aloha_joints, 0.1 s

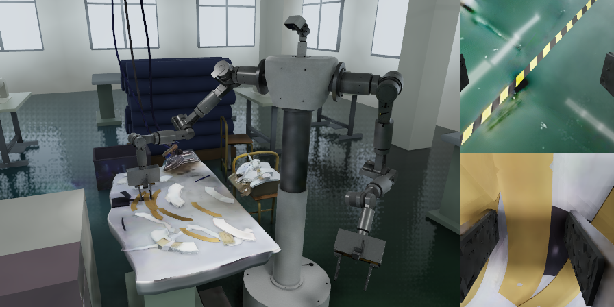R joints 118 -51 -85 -58 31 94 -73, 397 -678 13, -1 1 -100, 77 -64 -1, 45. L joints -79 -88 105 -100 15 46 -21, 538 419 25, 71 -1 -70, 0 -100 1, 94. Torso joints 408. Base. Head -50 50. Camera 1618 551 877, -81 -47 -34, -50 87 0
[-1.384, -1.538, 1.830, -1.747, 0.265, 0.801, -0.363, 1.00, 2.057, -0.897, -1.484, -1.008, 0.542, 1.645, -1.281, 0.47, 0.408, 0.000, 0.000, 0.000, -0.870, 0.872]

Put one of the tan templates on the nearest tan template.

[-1.384, -1.538, 1.830, -1.747, 0.265, 0.801, -0.363, 1.00, 2.056, -0.897, -1.484, -1.009, 0.542, 1.645, -1.280, 0.40, 0.408, 0.000, 0.000, 0.000, -0.870, 0.872]
